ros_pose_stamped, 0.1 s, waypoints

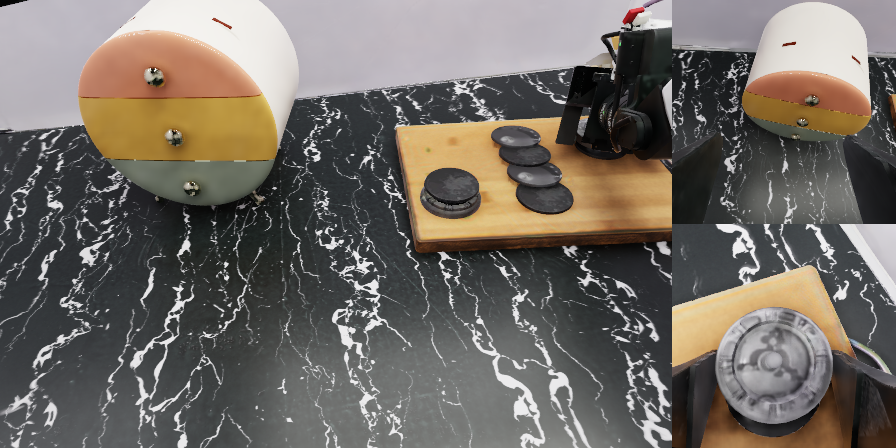R 509 -413 39, 83 -39 -39, -42 -91 1, 77. L 331 230 343, 98 -6 -18, -3 -99 13, 89. Camera -49 4 433, 73 -3 -68, -10 -99 -6
right_pose: {position: {x: 0.5090, y: -0.4126, z: 0.0389}, orientation: {x: 0.816, y: -0.179, z: 0.536, w: 0.123}}
right_gripper: {position: 0.0772}
left_pose: {position: {x: 0.3310, y: 0.2299, z: 0.3431}, orientation: {x: 0.768, y: 0.030, z: 0.637, w: 0.062}}
left_gripper: {position: 0.0888}

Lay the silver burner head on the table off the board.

right_pose: {position: {x: 0.4972, y: -0.4050, z: 0.0931}, orientation: {x: 0.810, y: -0.182, z: 0.543, w: 0.124}}
right_gripper: {position: 0.0598}
left_pose: {position: {x: 0.3310, y: 0.2299, z: 0.3433}, orientation: {x: 0.767, y: 0.030, z: 0.637, w: 0.062}}
